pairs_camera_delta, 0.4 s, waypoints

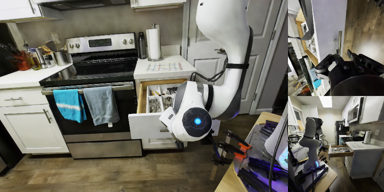R 149 175 658, 7 33 94, 5 94 -34, 40. Camera 321, -7 -89 -44

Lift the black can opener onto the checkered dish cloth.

position x=+1 y=-33 z=-36 rotation rx=+0.7 ry=+1.1 rz=+2.3 grip=-1
